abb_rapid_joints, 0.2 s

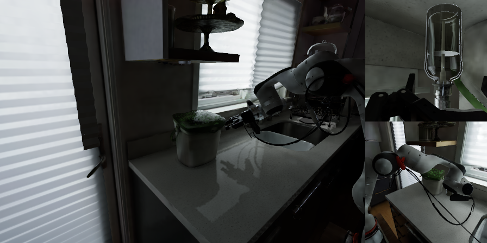R joints -27 27 -6 -98 75 113 -119, 702 -200 387, 62 63 -46, -71 70 0, 84. Camera 50 610 720, 76 -58 -29, -60 -80 2
MoveAbsJ [-26.8,26.7,-5.8,-97.7,75.4,113.3,-118.9], vmax, fine, tool0;
g_MoveTo 84.0;

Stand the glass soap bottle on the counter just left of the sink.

MoveAbsJ [-24.1,29.2,-4.3,-97.4,77.9,118.0,-119.8], vmax, fine, tool0;
g_MoveTo 83.6;
